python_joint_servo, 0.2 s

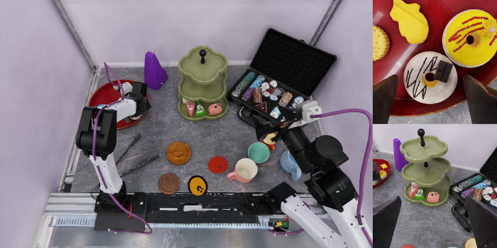R joints 30 26 52 -24 8 3, 200 -214 378, 93 37 4, 37 -93 -4, 87. L joints -10 110 66 -16 -32 -41, 426 298 31, 51 43 -74, 64 -77 -1, 85. Camera -163 5 954, 49 4 -87, 2 -100 -3
right.servo_j([0.518, 0.445, 0.907, -0.415, 0.145, 0.044])
right.gripper.move(0.087)
left.servo_j([-0.180, 1.918, 1.150, -0.277, -0.550, -0.720])
left.gripper.move(0.085)

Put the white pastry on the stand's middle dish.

left.servo_j([-0.176, 1.920, 1.140, -0.260, -0.536, -0.720])
left.gripper.move(0.083)
